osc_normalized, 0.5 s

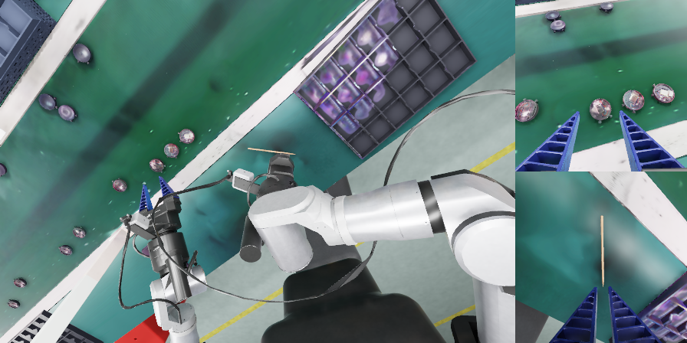R 273 7 84, 0 0 -100, 87 -49 0, 17. L 343 353 76, 76 9 -64, 11 -99 0, 53. Camera 536 -40 706, -39 16 -91, -38 -93 0

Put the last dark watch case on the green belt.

done
